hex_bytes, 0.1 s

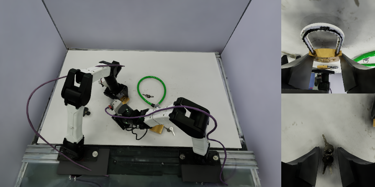R -117 907 385, -60 68 42, 57 0 82, 36. L -114 899 518, 20 96 -17, 60 2 80, 57. Camera 925, 0 85 53, 100 1 0

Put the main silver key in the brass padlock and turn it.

800800800800800800A8D800800800800800800D17
